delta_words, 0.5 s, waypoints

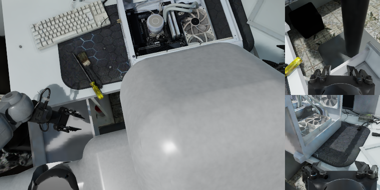R 518 924 417, -55 59 59, 73 -1 69, 89. L -254 1018 145, 55 83 -6, -29 13 -95, 45. Camera 1056, 0 97 25, 100 0 0

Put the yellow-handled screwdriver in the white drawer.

L right 39 up 19 away 122 tipaway 8 cw 32 tipleft 9 close 1
